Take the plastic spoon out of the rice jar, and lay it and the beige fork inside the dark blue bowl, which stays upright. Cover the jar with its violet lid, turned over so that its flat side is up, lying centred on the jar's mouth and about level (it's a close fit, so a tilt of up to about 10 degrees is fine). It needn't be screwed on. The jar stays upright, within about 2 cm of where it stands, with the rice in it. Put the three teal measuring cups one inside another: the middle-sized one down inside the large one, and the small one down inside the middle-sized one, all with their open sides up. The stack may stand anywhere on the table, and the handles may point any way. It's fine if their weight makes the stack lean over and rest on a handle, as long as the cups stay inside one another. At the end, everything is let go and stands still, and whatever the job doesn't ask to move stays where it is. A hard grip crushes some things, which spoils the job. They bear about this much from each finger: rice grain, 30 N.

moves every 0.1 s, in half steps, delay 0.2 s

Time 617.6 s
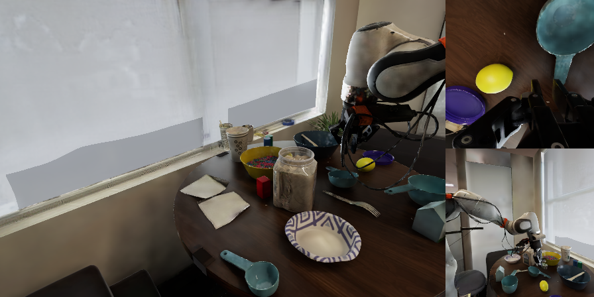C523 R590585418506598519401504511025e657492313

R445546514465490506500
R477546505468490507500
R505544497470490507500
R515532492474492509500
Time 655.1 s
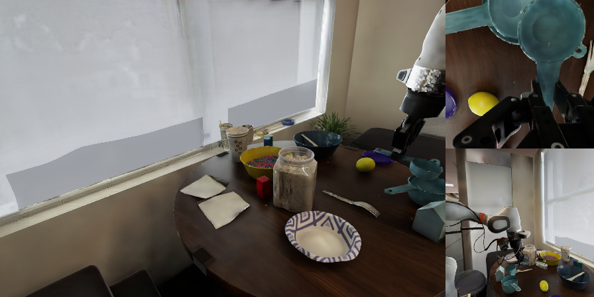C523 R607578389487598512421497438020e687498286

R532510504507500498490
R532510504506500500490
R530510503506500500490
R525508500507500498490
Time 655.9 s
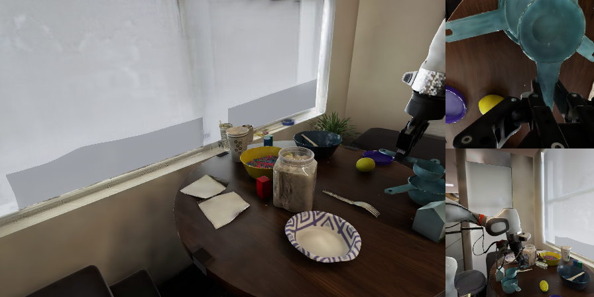C523 R611579391486598513421497439020e688498285

R516502497505500497490
R514502496
R510502495
R506500495
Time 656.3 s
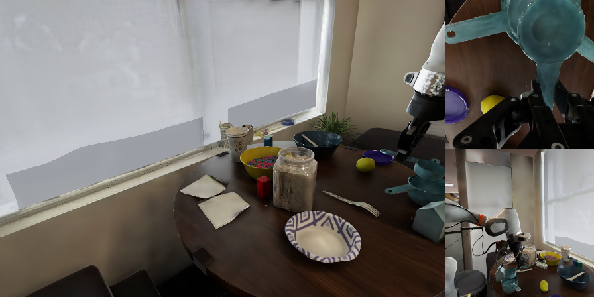C523 R612580391487598514421498439020e689499284

hold
hold
hold
hold
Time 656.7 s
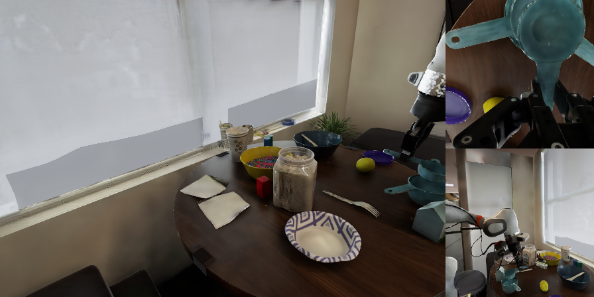C523 R614580390487598515421499439020e689499282

hold
hold
hold
hold
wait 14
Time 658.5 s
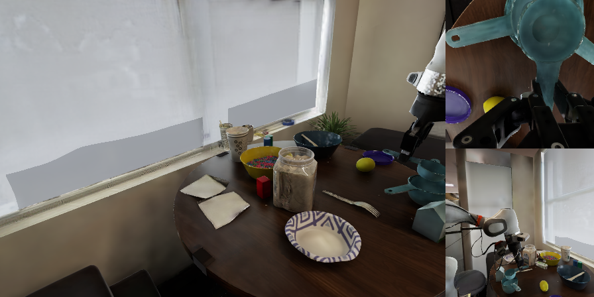C523 R613580391487598515421500439020e689499282

R498520499
R500534500
R500546500
R501548496
R501544496
R504536495
R503530497
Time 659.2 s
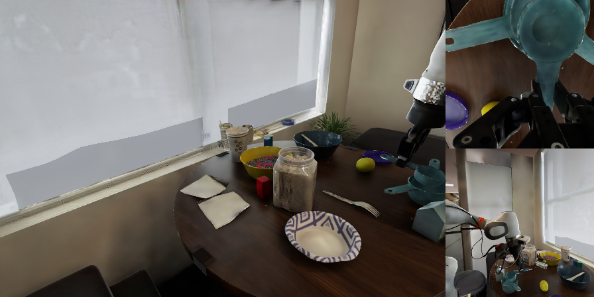C523 R613584391488598515421500439020e687498283

R503526497
R503526497
R504526495
R504524495
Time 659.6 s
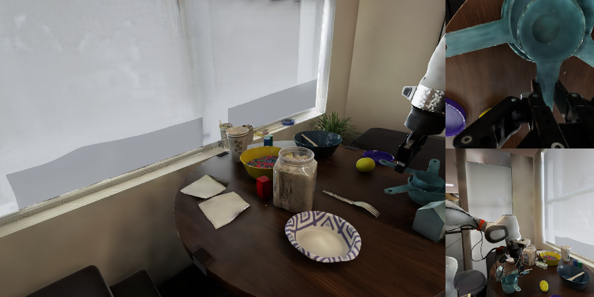C523 R613588391488598515421499439020e686498284

R506518495
R505512497
R505508497
R503508497
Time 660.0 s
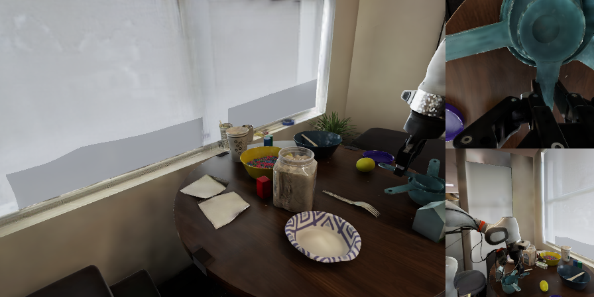C523 R613591391488598515421499439020e686497285

R503508497
R504506495
R502504494
R499500496
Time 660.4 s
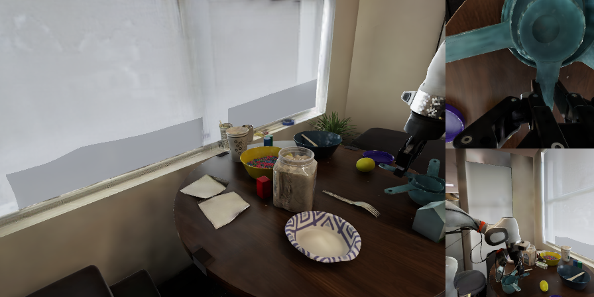C523 R613591391488598515421500439020e686497285

R499496496
R499496496
R499496496
R499496496
